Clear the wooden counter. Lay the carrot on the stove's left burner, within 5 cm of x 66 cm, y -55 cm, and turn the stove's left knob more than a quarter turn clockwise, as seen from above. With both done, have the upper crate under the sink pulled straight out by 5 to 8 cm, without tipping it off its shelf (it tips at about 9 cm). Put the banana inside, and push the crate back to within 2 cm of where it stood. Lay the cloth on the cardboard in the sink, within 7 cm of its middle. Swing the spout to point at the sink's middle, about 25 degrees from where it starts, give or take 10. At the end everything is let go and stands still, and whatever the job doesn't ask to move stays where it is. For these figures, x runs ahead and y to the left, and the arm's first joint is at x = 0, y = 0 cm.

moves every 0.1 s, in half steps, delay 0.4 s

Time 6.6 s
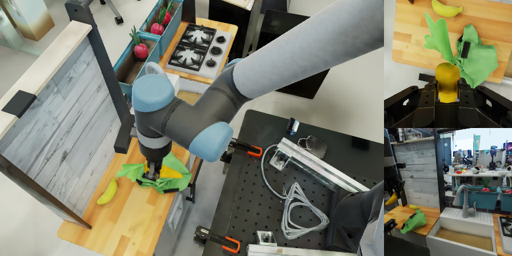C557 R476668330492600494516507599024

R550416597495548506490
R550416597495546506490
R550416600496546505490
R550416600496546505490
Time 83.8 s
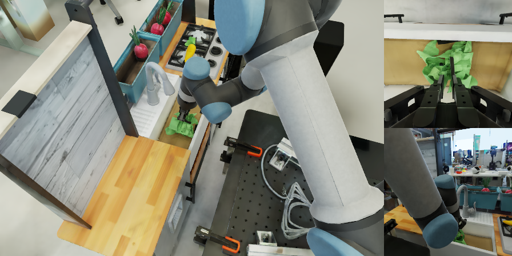C557 R489717406483598513470508405012

R505476510502500501485
R507486501500500500487
R501496496500500500487
R500500497498500499487
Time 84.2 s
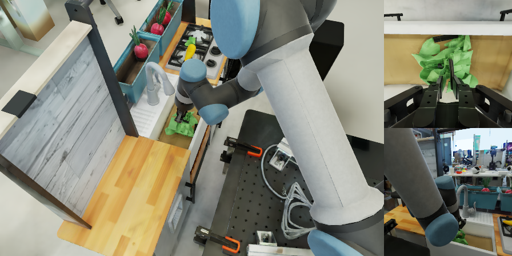C557 R487718407483598514469508405014

hold
hold
hold
hold
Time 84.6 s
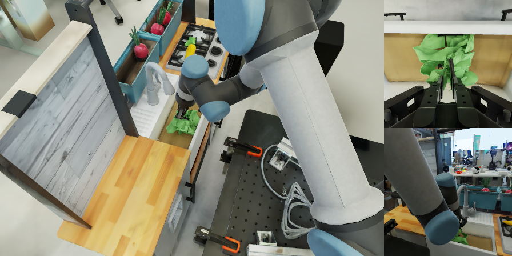C557 R488715408483597515469509405013

hold
hold
hold
hold
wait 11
